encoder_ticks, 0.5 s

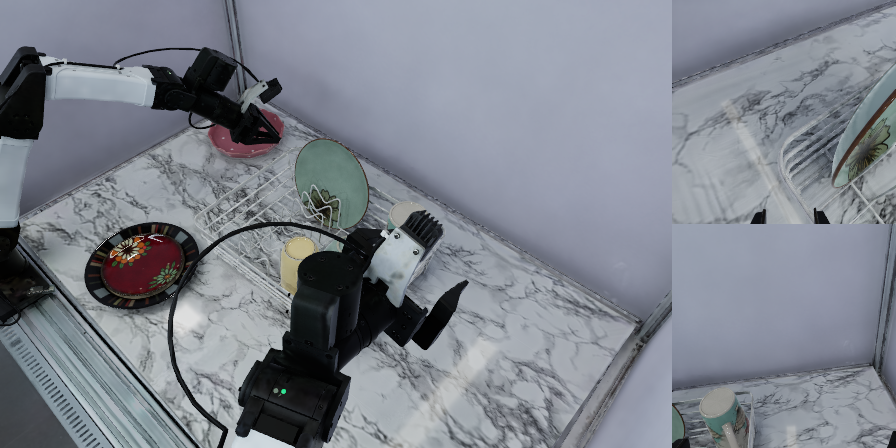R joints 21 52 57 -13 21 12, 324 -338 381, 99 1 -14, -1 -99 -16, 93. L joints -16 121 96 -16 18 3, 545 194 160, 62 -49 -61, -51 -84 16, 24. Camera -30 -529 865, 50 46 -73, 68 -73 0
2287,2644,2699,1895,2287,2186,93,1865,3420,3142,1869,2253,2078,24

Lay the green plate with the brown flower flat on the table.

2287,2644,2699,1895,2287,2186,93,1847,3479,3237,1864,2343,2283,24
